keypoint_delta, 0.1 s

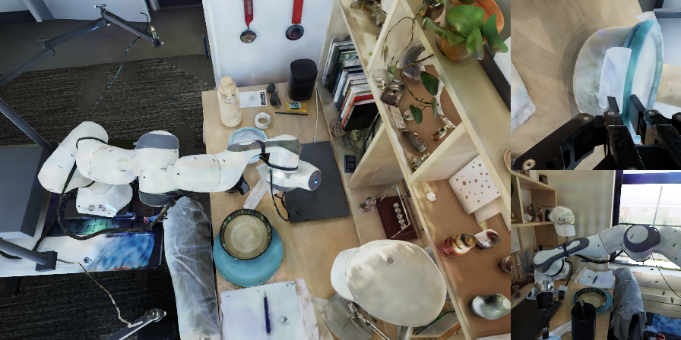R 16 1181 677, -52 59 61, -39 -81 45, 17. Camera 1273, 0 89 46, 100 0 0

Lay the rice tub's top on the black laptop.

R503475491495485510509512495
